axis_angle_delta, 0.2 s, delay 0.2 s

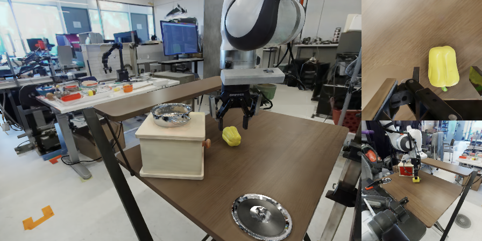R 619 101 51, -1 1 -100, 64 77 0, 70. Camera 342 559 287, 69 -62 -37, -68 -73 -4

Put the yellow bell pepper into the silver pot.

position: 0.5 -0.2 -2.4; rotation: -0.39 -0.68 -0.62 0.8; gripper: 7.0
